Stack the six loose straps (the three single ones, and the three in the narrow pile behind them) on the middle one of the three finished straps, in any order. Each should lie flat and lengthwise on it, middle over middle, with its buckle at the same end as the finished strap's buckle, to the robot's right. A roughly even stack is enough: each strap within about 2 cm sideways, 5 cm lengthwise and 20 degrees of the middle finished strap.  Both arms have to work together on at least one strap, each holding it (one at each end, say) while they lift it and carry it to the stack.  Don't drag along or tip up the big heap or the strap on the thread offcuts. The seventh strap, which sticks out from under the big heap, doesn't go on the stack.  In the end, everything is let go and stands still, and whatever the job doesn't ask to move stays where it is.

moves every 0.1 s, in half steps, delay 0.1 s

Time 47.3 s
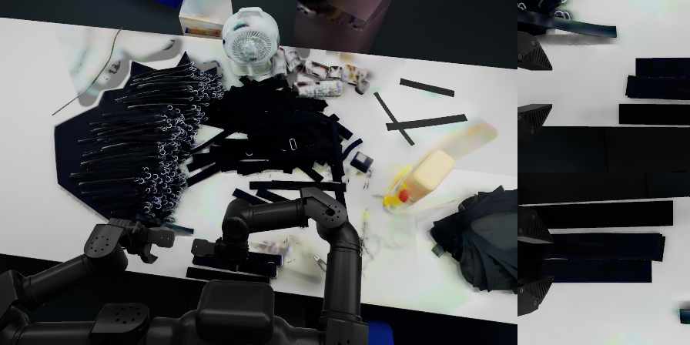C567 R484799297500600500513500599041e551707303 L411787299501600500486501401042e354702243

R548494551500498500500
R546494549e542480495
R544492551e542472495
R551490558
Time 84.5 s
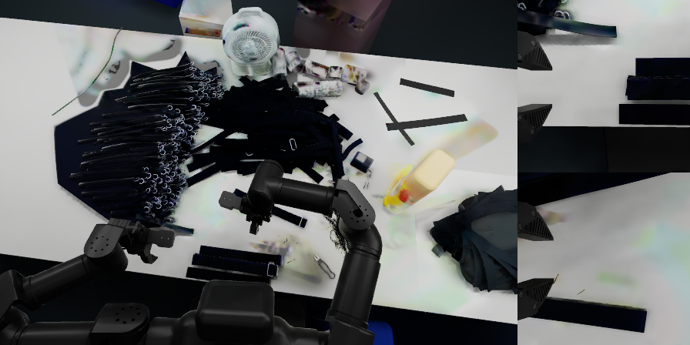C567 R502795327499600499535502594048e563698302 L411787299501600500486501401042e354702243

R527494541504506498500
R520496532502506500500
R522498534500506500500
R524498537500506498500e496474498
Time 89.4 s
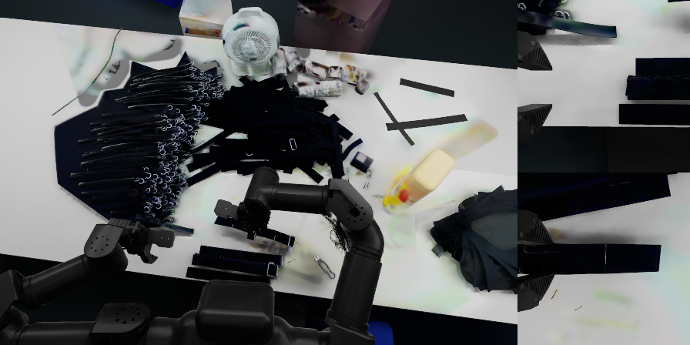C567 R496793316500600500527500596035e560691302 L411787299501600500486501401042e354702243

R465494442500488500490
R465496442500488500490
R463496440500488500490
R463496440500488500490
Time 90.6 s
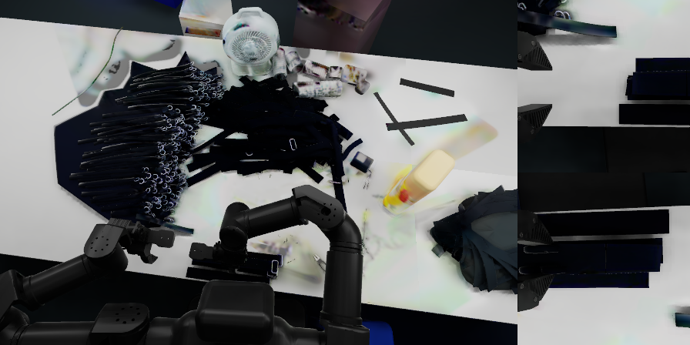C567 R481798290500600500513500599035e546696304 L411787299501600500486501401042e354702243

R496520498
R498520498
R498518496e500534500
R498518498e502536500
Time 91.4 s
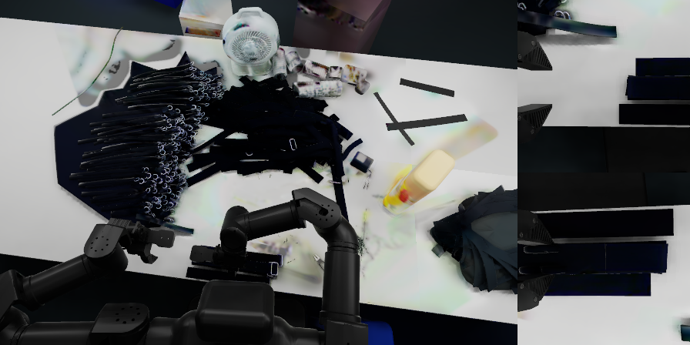C567 R480805289500600500513500599035e546705304 L411787299501600500486501401042e354702243

R500504500500500500508e502518498
R498502498498502500506
hold
hold
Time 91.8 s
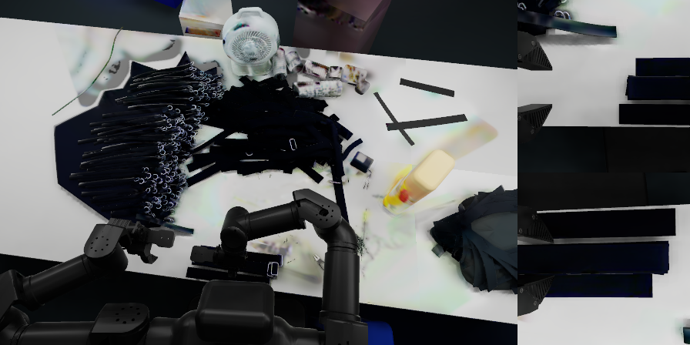C567 R480805289500600500514500599041e547707303 L411787299501600500486501401042e354702243

hold
hold
hold
hold
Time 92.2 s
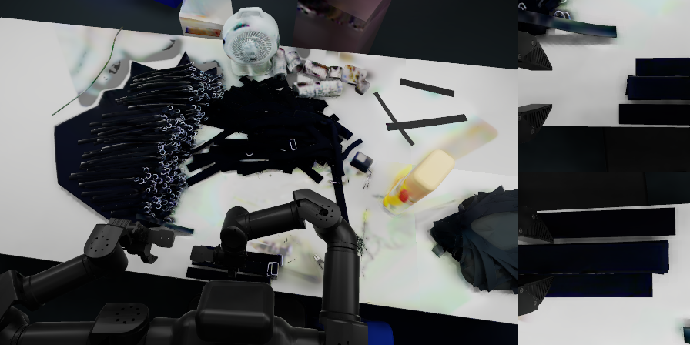C567 R480805289500600500514500599041e547705304 L411787299501600500486501401042e354702243

hold
R502474500
R506448499
R520432502
R536430498
R544436497e550464494
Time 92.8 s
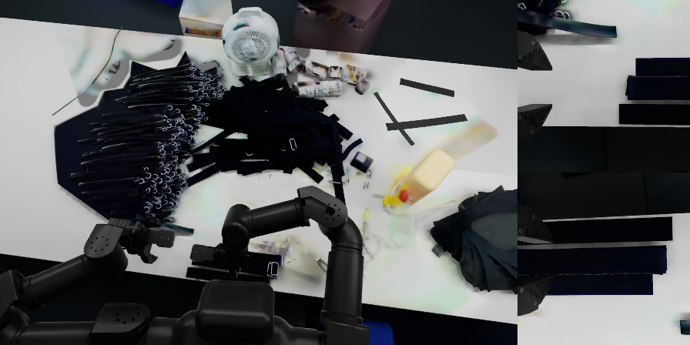C567 R484793288500600499514501599041e551699303 L411787299501600500486501401042e354702243

R544444497e549470492
R541450493
R542450495
R542448497
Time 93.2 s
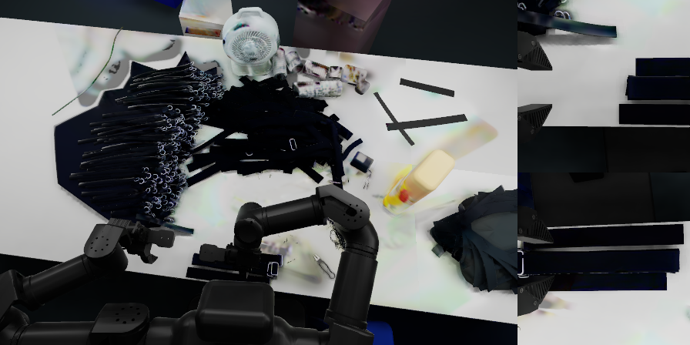C567 R493783286500600499514501599041e560692302 L411787299501600500486501401042e354702243

R544448497
R526468499
R508490503
hold
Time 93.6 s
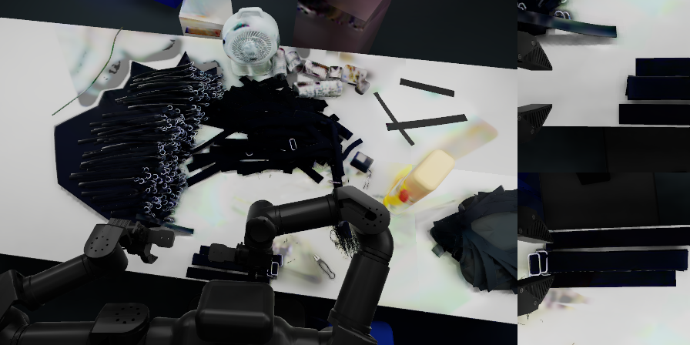C567 R498776285500600499514501599041e566687300 L411787299501600500486501401042e354702243

hold
hold
hold
hold
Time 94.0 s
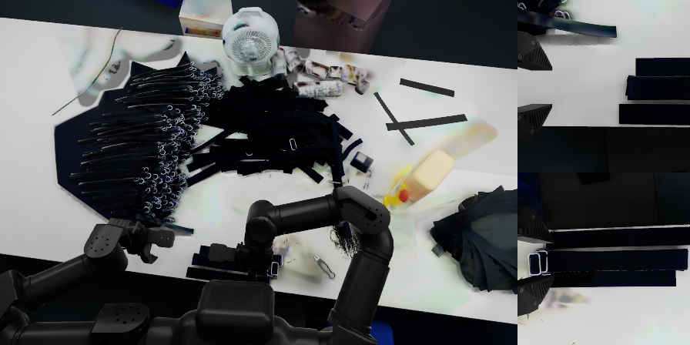C567 R498776285500600500514500599041e566687300 L411787299501600500486501401042e354702243

hold
hold
hold
hold
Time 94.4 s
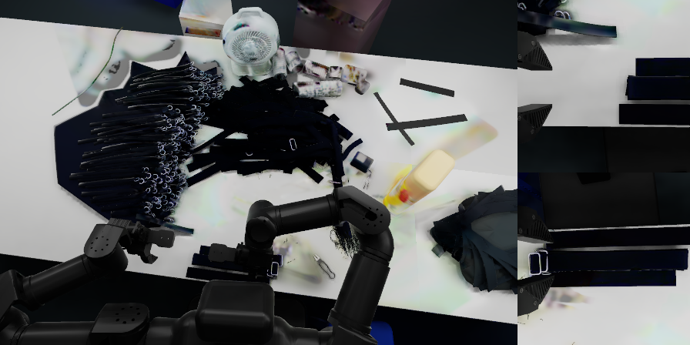C567 R498776285500600500514500599041e566687300 L411787299501600500486501401042e354702243

hold
hold
hold
hold
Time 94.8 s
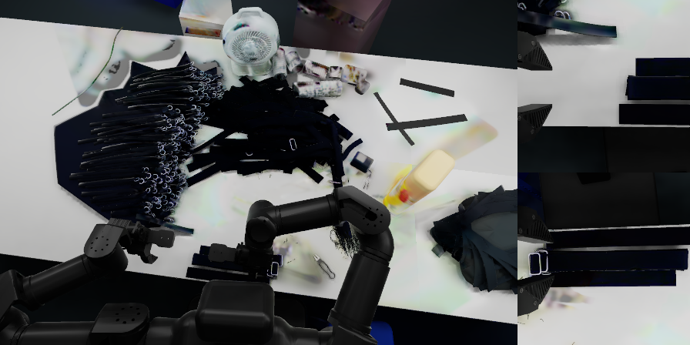C567 R498776285500600500514500599041e566687300 L411787299501600500486501401042e354702243

done
